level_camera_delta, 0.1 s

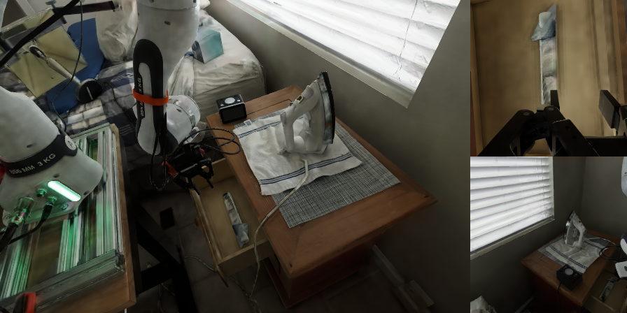R -197 629 444, 29 93 -24, -93 21 -30, 47. Camera 832, -11 73 67, 99 15 0

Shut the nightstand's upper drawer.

R435479473496510510500
